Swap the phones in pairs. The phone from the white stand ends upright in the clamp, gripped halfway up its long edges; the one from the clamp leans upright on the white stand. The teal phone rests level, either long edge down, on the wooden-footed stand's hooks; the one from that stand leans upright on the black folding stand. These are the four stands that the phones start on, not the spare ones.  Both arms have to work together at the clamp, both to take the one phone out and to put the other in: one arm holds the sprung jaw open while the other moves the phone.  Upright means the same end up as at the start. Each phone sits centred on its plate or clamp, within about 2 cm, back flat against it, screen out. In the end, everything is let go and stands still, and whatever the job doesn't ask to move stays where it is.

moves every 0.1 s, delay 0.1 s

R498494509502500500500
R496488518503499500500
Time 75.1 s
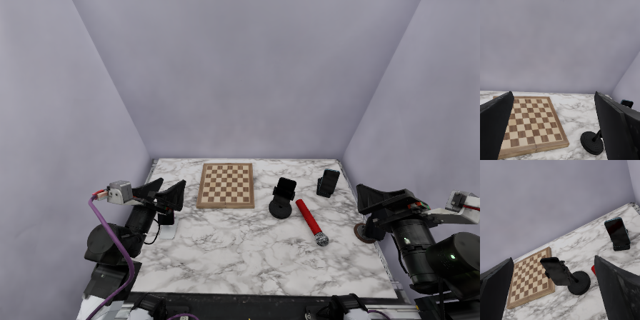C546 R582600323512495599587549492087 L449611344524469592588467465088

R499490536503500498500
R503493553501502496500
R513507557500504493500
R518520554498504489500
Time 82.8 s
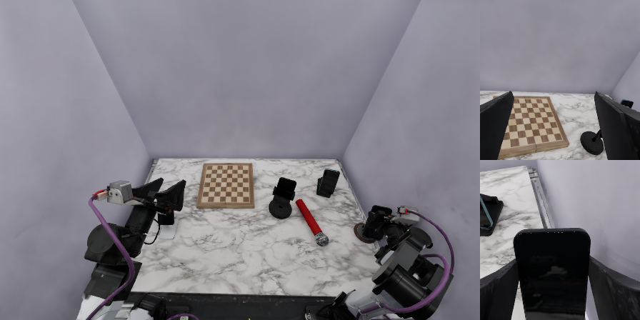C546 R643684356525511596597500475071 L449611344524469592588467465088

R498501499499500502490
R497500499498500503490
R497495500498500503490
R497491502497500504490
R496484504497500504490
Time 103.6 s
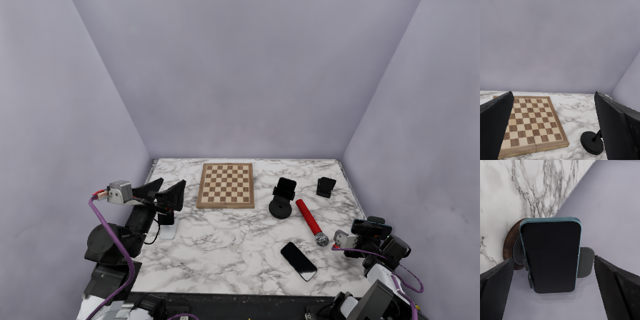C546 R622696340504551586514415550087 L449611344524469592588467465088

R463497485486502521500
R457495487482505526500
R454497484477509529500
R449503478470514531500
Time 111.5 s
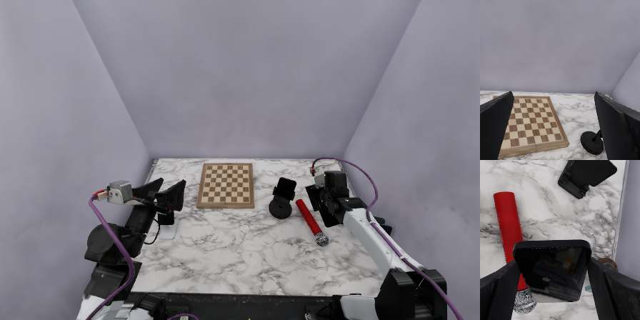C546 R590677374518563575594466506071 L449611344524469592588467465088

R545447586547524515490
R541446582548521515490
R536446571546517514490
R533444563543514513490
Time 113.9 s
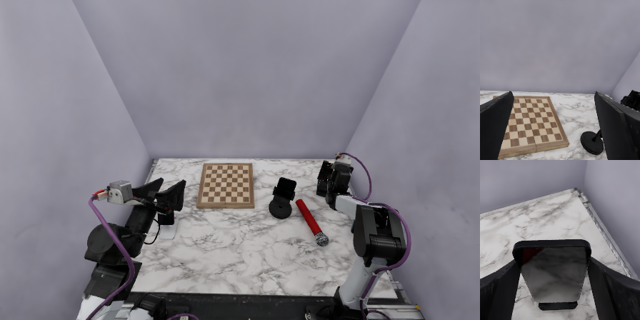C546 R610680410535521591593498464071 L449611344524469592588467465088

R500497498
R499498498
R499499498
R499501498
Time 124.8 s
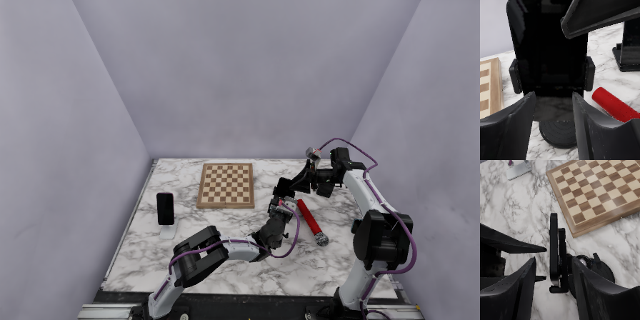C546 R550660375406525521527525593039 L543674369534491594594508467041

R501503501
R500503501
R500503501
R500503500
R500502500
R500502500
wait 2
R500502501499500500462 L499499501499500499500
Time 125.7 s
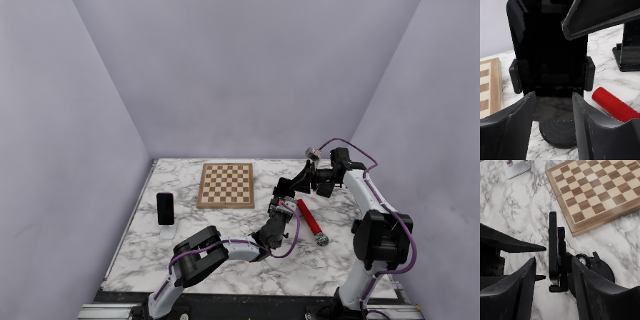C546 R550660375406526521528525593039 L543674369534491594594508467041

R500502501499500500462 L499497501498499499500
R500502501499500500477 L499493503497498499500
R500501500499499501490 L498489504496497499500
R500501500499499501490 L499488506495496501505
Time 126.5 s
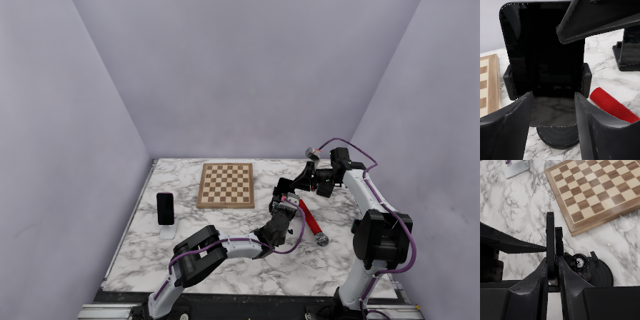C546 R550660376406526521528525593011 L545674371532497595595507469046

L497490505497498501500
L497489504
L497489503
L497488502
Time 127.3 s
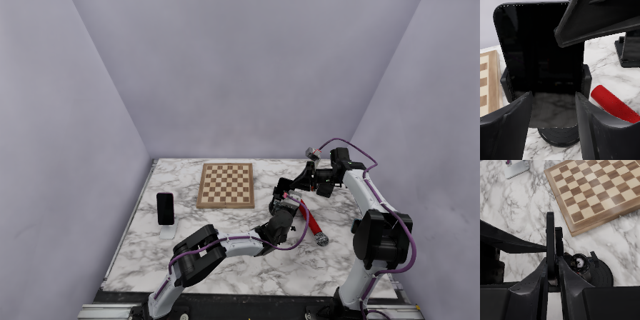C546 R550660376406526521528525593011 L545674372531500595595508469046

L496489502
L498492501
L500496499
L502500498
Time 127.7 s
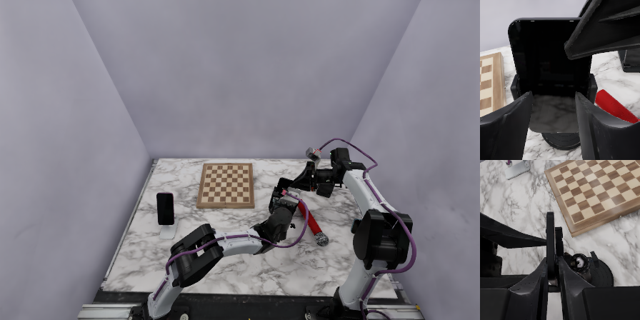C546 R550661376406525521528525593011 L544671373530500596595507471047

L502502498
L502502498
L501502499
L501502499
L501502500
L501502499
L500502500
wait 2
L501502499499500500506
L502503499499500500506
L502503499499500501509
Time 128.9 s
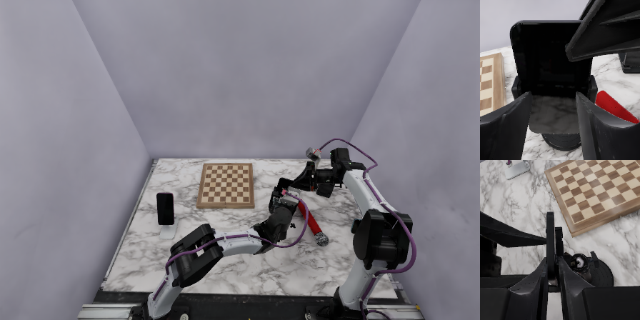C546 R550661376406525521528526593011 L544671373529499596595507471052

L502503500500500501505
L501503500500500501516
L501503500500500501514
L501503500500500501510
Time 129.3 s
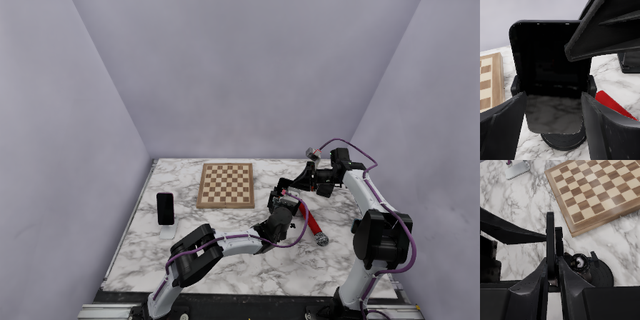C546 R550662375406526521528526592011 L544671373530499595595506470061

R500496501 L500503501500500501508
R500493501 L500503501500500501508
R500493501 L500503501500500501508
R500493501 L499503501500500501511
R500493502 L497503502500500501511
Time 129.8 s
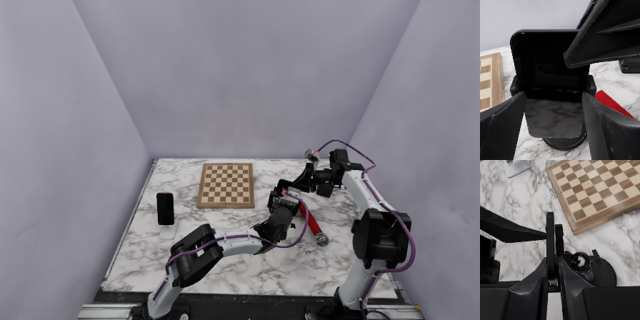C546 R550662375406526521528527592011 L544671373530499595595506470061

R499492503 L496503502500500501517
R497491504 L495503502500500501515
R495490504 L495503501500500500520
R494490505 L495502501500501500518
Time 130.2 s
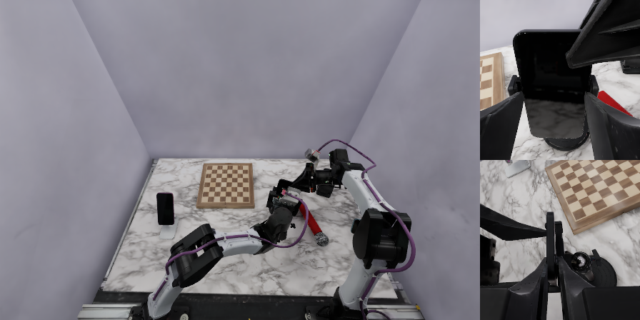C546 R550662375406526521528528592011 L544671373529499596596506471067

R493490505 L495502501500501500519
R492490504 L496502500499501501517
R493490503503498501490 L497502499499501501516
R494490502503498501490 L497501499499502501515
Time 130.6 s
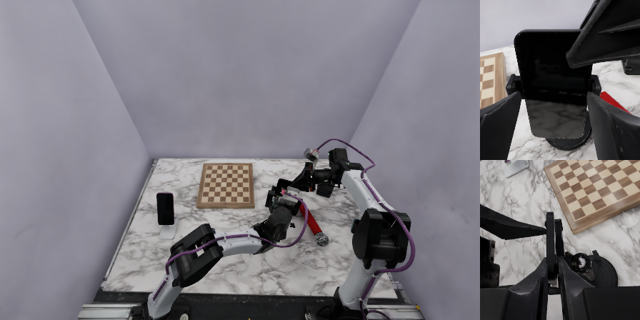C546 R549662376406528521529529591011 L543670373528499596596506472073

R496490502503498501490 L497502499499502501514
R497492503504499501490 L498502499499502501512
R499492505505499501490 L498502499499502501510
R500493505505499501490 L499502499500502501509
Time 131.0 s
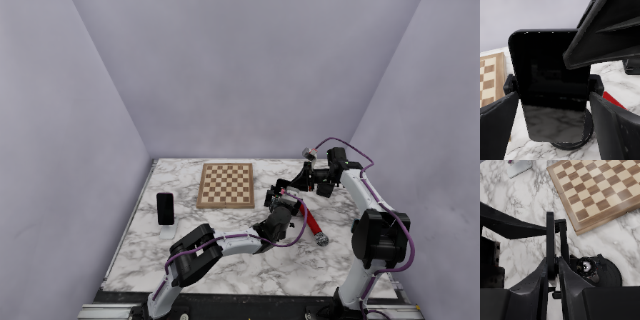C546 R548662375406528520528530591011 L543670373528499596596506472077

R500494505505499501490 L499502499500501501509
R499496504504499501490 L499502499500500501509
R499499502503499501490 L499502499500499500509
L499502499500499500509
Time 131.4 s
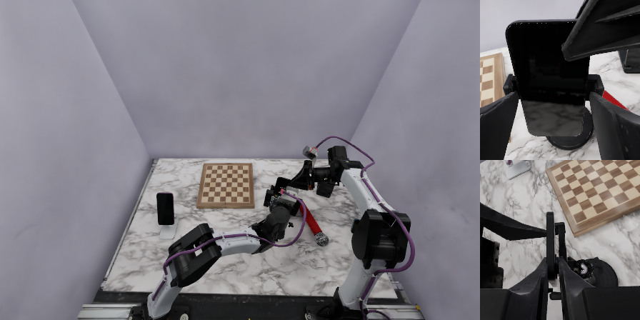C546 R548660376406528521529528592011 L543670373530499595595506470077

L499502499500499500509
L499501500500499501509
L499502500500499501509
L499501500500499501509
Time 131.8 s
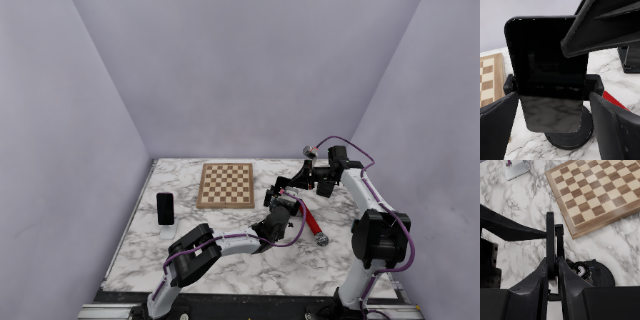C546 R548659377406526521528526593011 L542670373530499595595506470077

R500502499 L500501500500500501509
R500502499 L499501501500500501509
R500502499 L499501501500499501509
R500502499 L500501500500500501509
R500501496 L500501500500500501509
R501501492497500500490 L499501501500500500509
R501499488496500500490 L499501501500500500509
R502497484495501500490 L500501500500500500509
R503489485497501500490 L500501499500500501509
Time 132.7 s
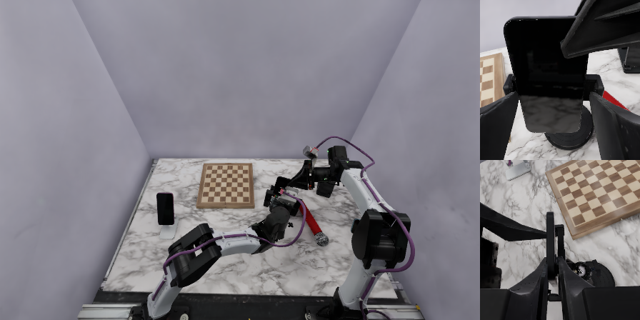C546 R548660376406526520527527592011 L542670373530499595595506470077

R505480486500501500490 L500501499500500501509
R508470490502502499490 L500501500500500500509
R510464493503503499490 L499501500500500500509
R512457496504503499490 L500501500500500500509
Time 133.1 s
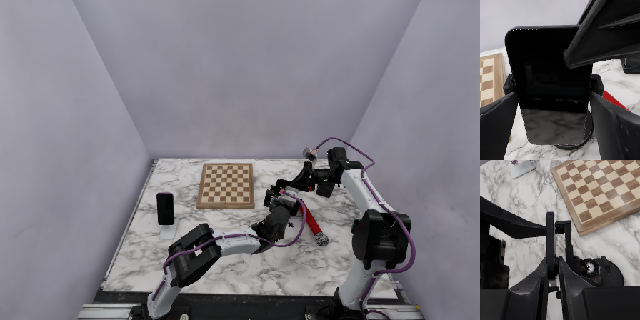C546 R548658374406527519527529592011 L542670373530499595595506470077

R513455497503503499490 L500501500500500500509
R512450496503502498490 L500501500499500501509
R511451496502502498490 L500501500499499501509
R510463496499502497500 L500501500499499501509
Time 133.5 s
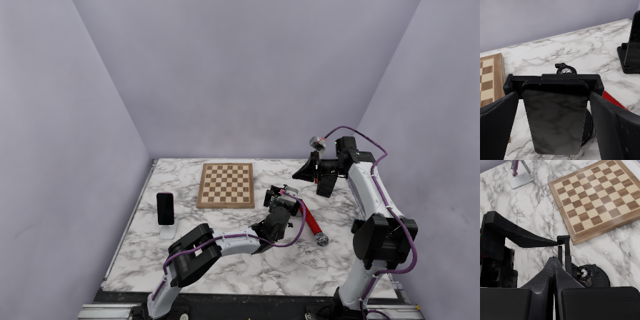C546 R550644375406525522528521594000 L542670373530499595595506470077

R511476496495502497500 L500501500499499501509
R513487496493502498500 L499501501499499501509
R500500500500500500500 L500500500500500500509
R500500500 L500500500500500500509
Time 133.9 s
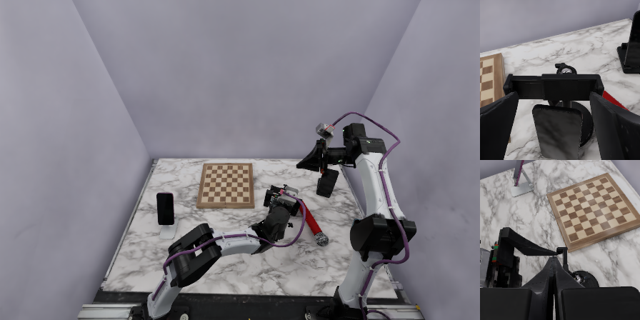C546 R551632376405523523527516595000 L542670373530499595595506470077

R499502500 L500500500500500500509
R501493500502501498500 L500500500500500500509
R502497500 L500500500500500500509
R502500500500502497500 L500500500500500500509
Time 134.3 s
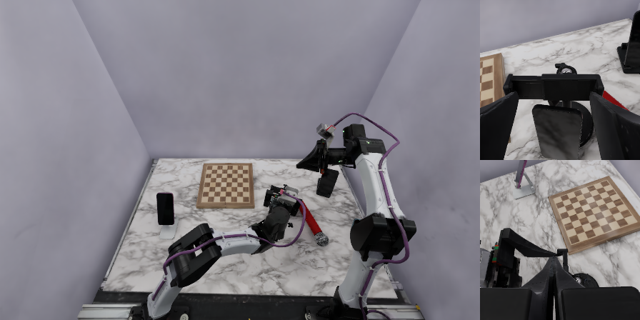C546 R551632376405521522526516595000 L542670373530499595595506470077

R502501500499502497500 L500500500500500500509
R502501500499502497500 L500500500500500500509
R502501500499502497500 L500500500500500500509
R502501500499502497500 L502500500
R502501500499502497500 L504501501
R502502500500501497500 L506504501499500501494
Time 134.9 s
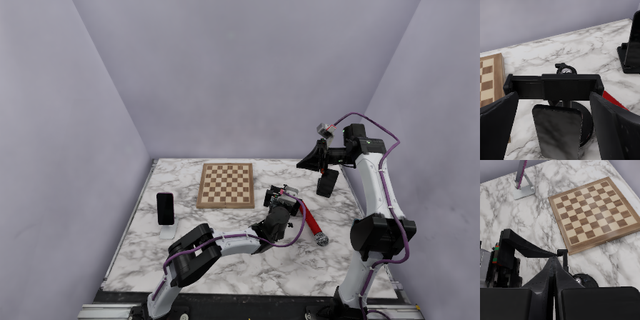C546 R551632376405522523526516595000 L542670373530499595595506470077

R502501500 L507507501499500502494
L508508500499500502486
R500503500 L510508500500501501491
R500505500 L514503499501501499483
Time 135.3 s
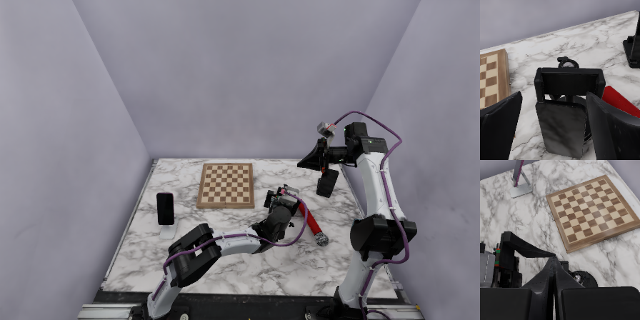C546 R552631376406523524528515595000 L542672373528503596595510472066

R500505501 L517501499501502497490
R500505501 L517499498502502496480
R500504501 L517498497502503496487
R500504501 L515498498502503495482
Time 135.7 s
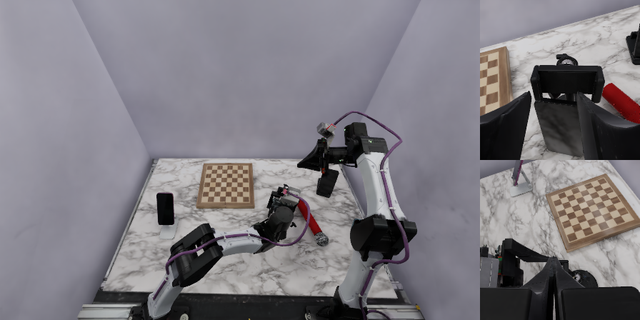C546 R552631376406524524527515595000 L542673373527504596596512473046

R500504501 L515498498502503495491
R500503501 L514496495502504495493
R500502501 L513494493503504494500
L510491488503504493500
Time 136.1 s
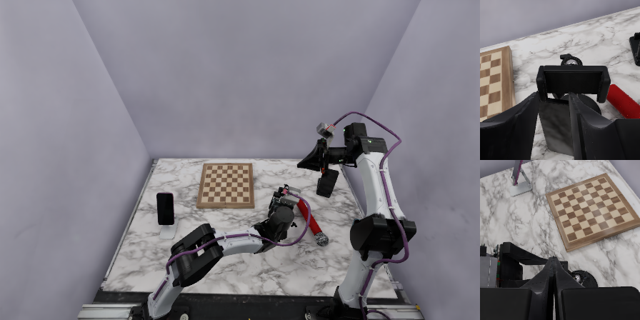C546 R552632376406524523527515595000 L542673373525504597596512474033

L508488484504504491500
L504491477504505490500
L500492472503505489500
L495499471502509487500
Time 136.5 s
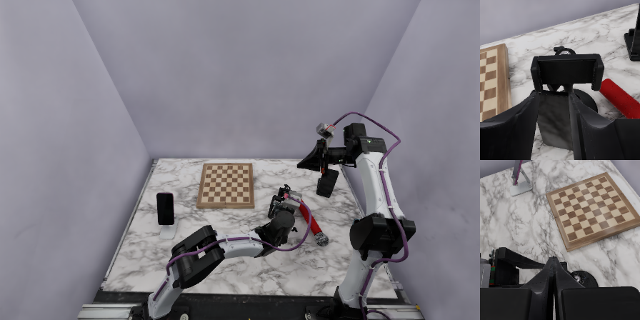C546 R552632376406524523527516595000 L543676369528504596595513472032

L492500472501512483500
L487516487500515482524
L486531501498517484524
L495523514499516485540
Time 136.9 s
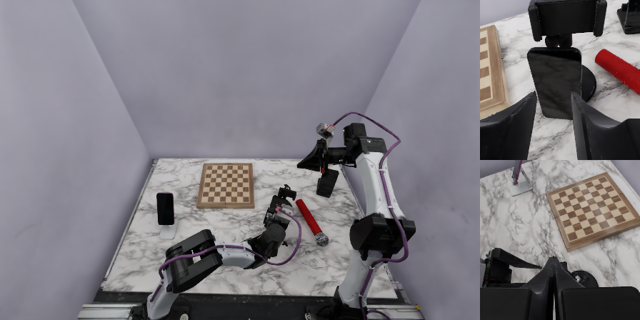C546 R552632376406524523527516595000 L537688361538508592592509461055

L503512523501513487529
L512504521501509489525
L517503515501507492508
L520491507503506491500
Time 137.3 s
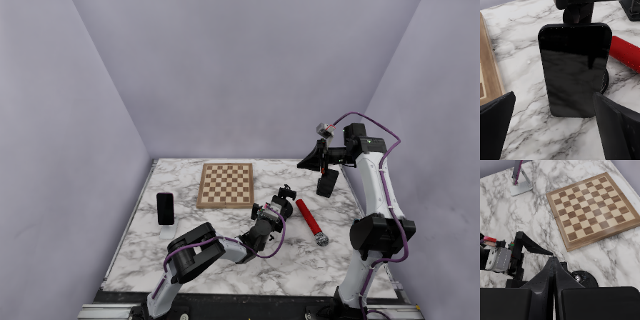C546 R552632376406524523527516595000 L534696369543510590590505457086

L518484503504505490500
L513485500503504491500
L510487501503503491500
L510487501503503492500
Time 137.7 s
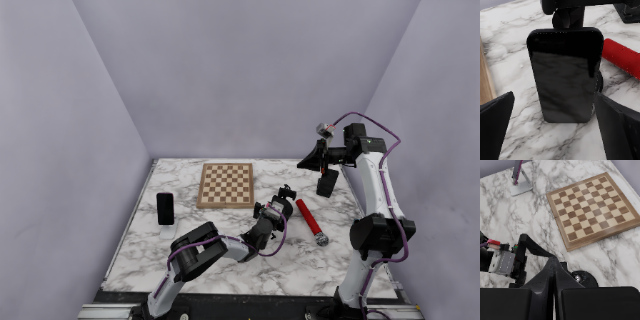C546 R552632376406524523527516595000 L536695369544509589589504455086

L510487501503503492500
L510487501503503492500
L510487501503503492500
L509488501503503492500
L506491501502502494500
L503495500501501496500
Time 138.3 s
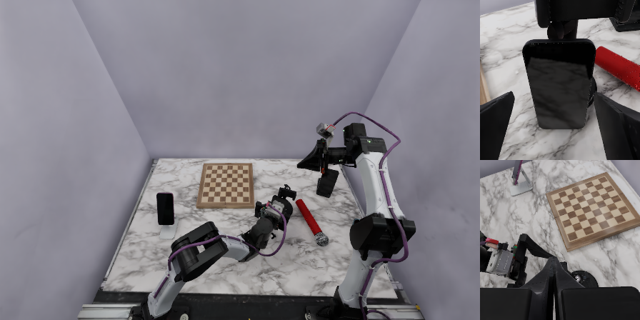C546 R552632376406524523527516595000 L538693370546505589589501454086

L501497501
hold
hold
L499502500
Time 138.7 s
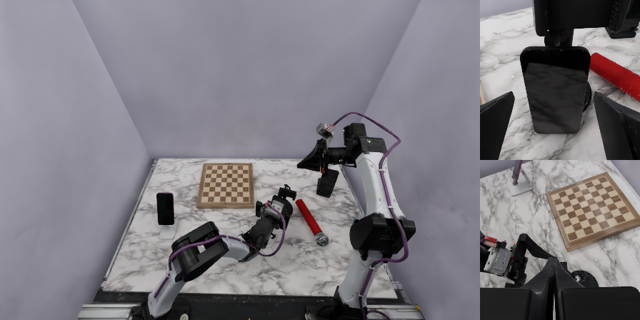C546 R552632376406524523527516595000 L539692370547502588588498453086

L499502500
L499502500
L498502500
L499502500
L499502500
L499502500
L500503501
L501504503500500502500
L503505505
L505504507
L505503507
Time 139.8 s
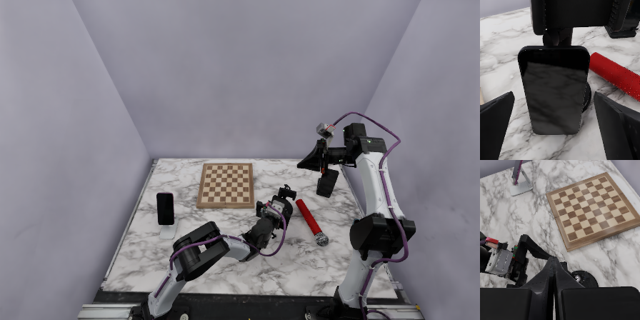C546 R552632376406524523527516595000 L540692370547502588588498453086

L505503505
L502503504
L500504503
L499504502
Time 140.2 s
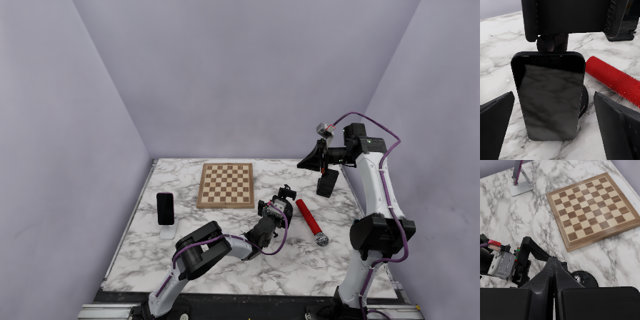C546 R552632376406524523527516595000 L542692371547502588588498453086

L499503502
L499503502
L499504501
L499503501
L500502501
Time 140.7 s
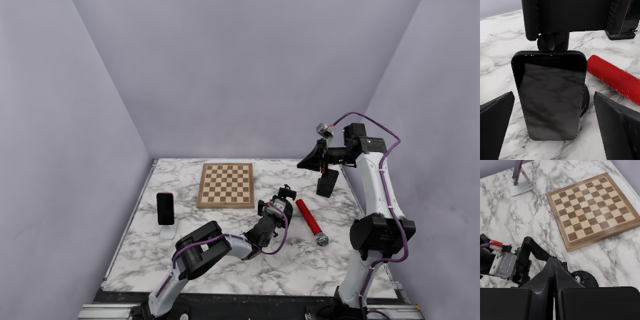C546 R552632376406524523527516595000 L541693371548503588588498452086

hold
hold
hold
hold
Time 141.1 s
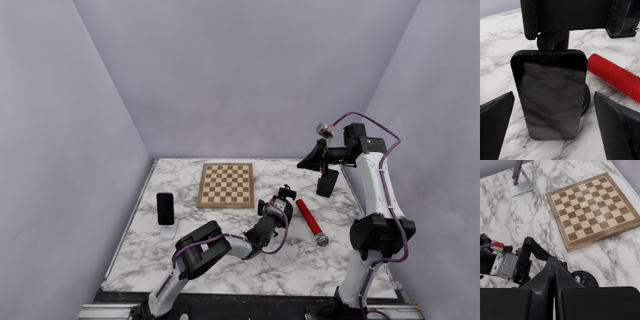C546 R552632376406524523527516595000 L542693372548503588588499452086

hold
L500500502
L500500504
L501500507
L502501510
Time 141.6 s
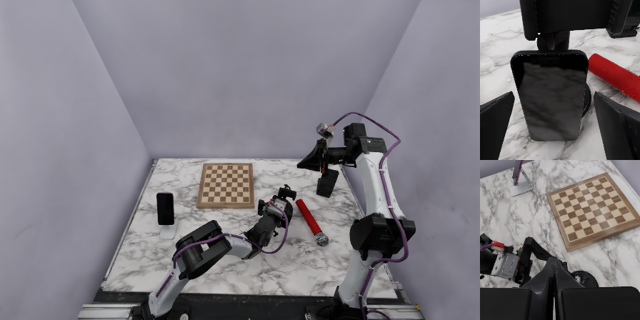C546 R552632376406524523527516595000 L542693372548503588588500452086

L502501509
L502501507
L501501503
hold
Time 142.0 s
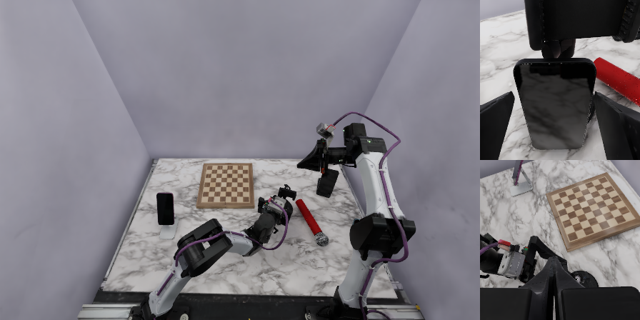C546 R552632376406524523527516595000 L542694375547503588588500453086

hold
hold
L501499500500500500469
L501499500500500500469
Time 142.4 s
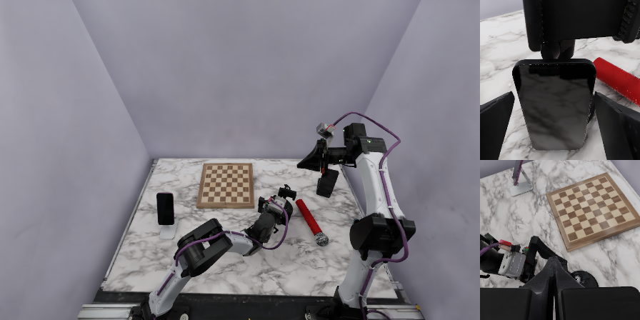C546 R552632376406524523527516595000 L542694375548503588588500452079

L501499500500500500478
L500500500500499500485
L500500500500499500485
L500500500500499500485
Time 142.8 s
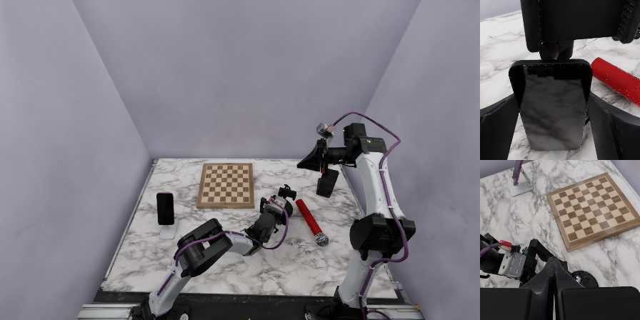C546 R552632376406524523527516595000 L542694375548504588588500452071

L499495498
L498489496501500499490
L498488490
L497488484
L492482477501499498490
L488476470502499496490
L482473462502500497490
L478471460501500497490
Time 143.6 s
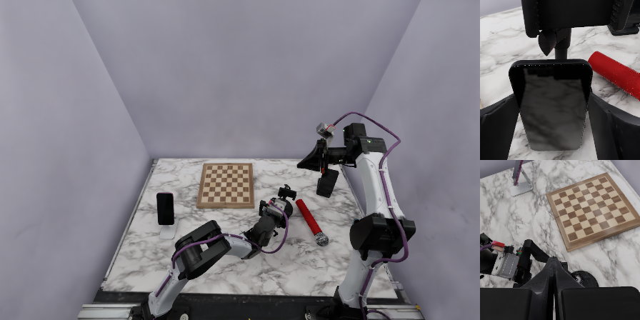C546 R552632376406524523527516595000 L540694369548505588588501452071

R492503501499499500500 L463470467499500500490
R484506503499498500500 L451468475496500504490
R468513506496496501514 L434463488494501505490
R455518507494495500505 L424460495493502506490
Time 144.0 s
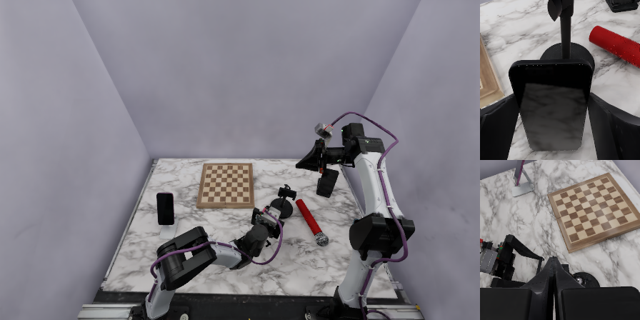C546 R549634377405524521526518595000 L530691360549513586587506450071

R437527508490493500507 L412463503491502505490
R425534510488493500500 L408470504489502505490
R415542511487494499511 L409476500489501504490
R411548513487496499509 L412480496489501502490
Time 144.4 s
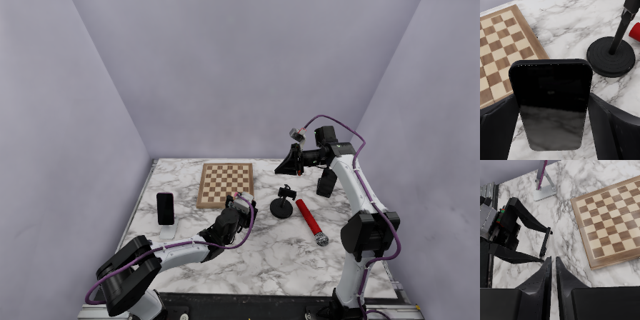C546 R528641375403522506513530594007 L502678365544522587589506454071

R409550516490499499516 L414480492490500500490
R409548517494502501511 L415478490491498498490
R408543516498505505517 L416474488494495497490
R408538515501507508510 L418470487497493496490
